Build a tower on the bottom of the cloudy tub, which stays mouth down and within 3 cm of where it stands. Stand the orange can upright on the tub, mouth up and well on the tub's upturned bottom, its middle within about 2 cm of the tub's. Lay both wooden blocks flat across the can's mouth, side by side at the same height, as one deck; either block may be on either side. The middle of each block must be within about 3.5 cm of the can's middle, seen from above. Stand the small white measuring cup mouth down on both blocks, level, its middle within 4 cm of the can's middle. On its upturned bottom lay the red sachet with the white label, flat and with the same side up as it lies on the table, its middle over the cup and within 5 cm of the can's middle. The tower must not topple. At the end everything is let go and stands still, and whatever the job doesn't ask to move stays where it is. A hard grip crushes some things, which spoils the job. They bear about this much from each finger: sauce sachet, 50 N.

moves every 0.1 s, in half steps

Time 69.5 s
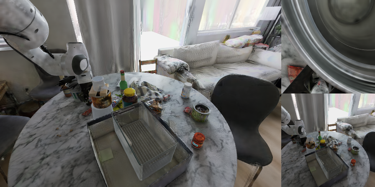C535 R425626404501600497538502592048e410494309

R497506512506500502500
R497506512506500502500
R497506512506500502500
R495506509
R496504505
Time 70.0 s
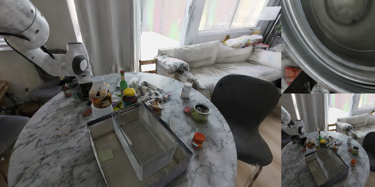C535 R426626405501600499538500592048e410495309

R496504501
R496504499
R496504499
R497504497
R497504497
R497504497
R497504497
R497504497
R497504497
R497504497
R497504497499498502460
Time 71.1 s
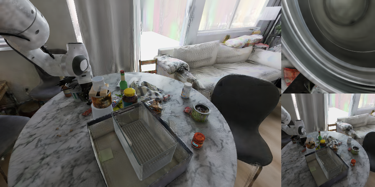C535 R425626405501600500538500592048e410495309

R497504497499498502460
R495500495499500502460
R496496493499500502465
R496492491499500502473
R496492491499500502473
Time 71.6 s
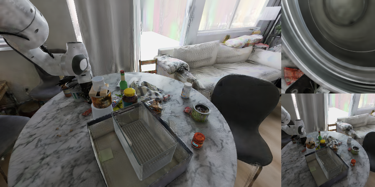C535 R425626406501600500538499592027e410494308

R496492491499500502473
R496492491
R496492491
R496492491
R496492491
R496492491
R496492491
R496492491
R496492491
R496492491
R496492491
R496492491
R496492491
R496492491
R496492491
R496492491
R496492491
R496492491
R495460488
R495426486
R500386469
R506354448
R514338427497498497490
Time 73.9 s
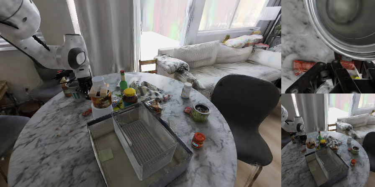C535 R425614404498600503539498592027e408487303

R512374433495496495490
R512376427493496494490
R510374426493496496490
R513360423495498496490
R523346417495498496490e398408426
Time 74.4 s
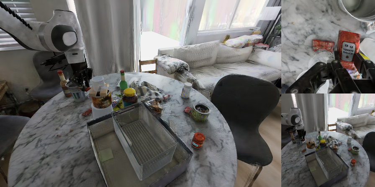C535 R427595395498600503539498592027e402474292

R526340414495498495490e383412428
R528338412493496494490
R528340412494496492490
R530344413495496495490
R533348412495496495490
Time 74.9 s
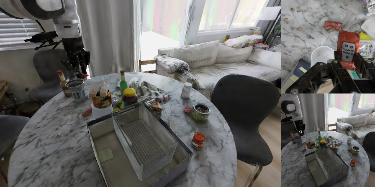C535 R435566380499600502539499592027e383460280

R541354412495498496490
R549360412
R559388423
R566414435
R562438447
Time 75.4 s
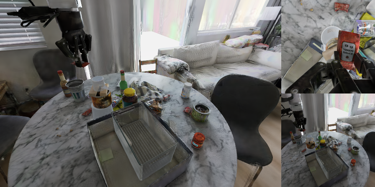C535 R445549366501600500539499592027e371457274

R544456467
R534478482
R526492495
R525502501
R526504503
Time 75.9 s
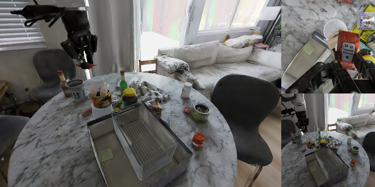C535 R452548361501600500540500592027e373457273

R530504504
R531500507
R531496507501494496490
R531494509501494496490
R531494507499496496490
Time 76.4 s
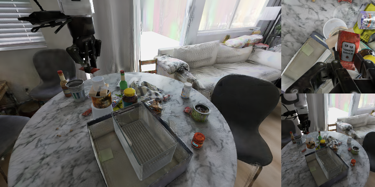C535 R455552360499600501539500592027e376457274

R529494506
R525492507
R523486508
R520482510
R518480509
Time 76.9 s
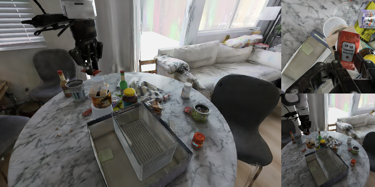C535 R456553360499600500539500592027e378458274

R518480509
R518480509
R514484508
R507490506
R501496502
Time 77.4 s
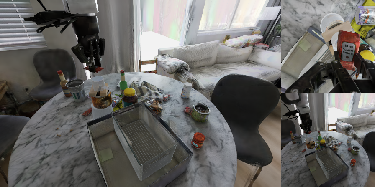C535 R459551361501600501538499592027e379458274

R496500501
R494500498
R492500500
R494498500
R496498501
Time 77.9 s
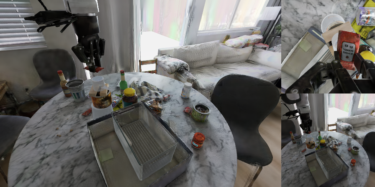C535 R459551361500600500538500593027e379458274

hold
hold
hold
hold
R505516495
